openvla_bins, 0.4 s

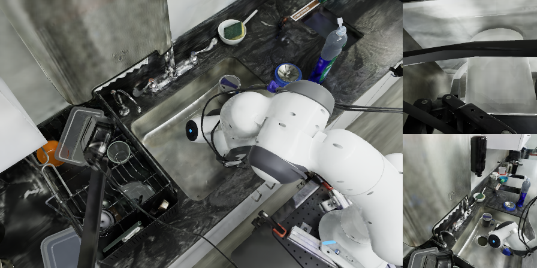R 194 -32 1304, 66 -5 75, -51 -77 39, 84. Camera 1209, 1 -46 -89

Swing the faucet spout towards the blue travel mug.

128 128 128 128 128 128 255
